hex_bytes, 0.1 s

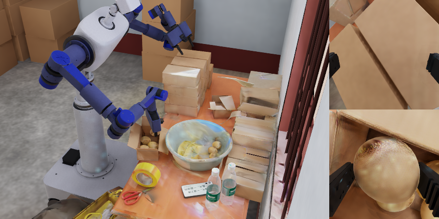R -56 1222 1579, 6 99 14, 30 12 -95, 52. L 135 941 2032, 51 84 -17, -74 33 -58, 82. Camera 1293, 0 56 83, 100 0 0

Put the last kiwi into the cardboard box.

7F38098518008008006DD800800800800800800014
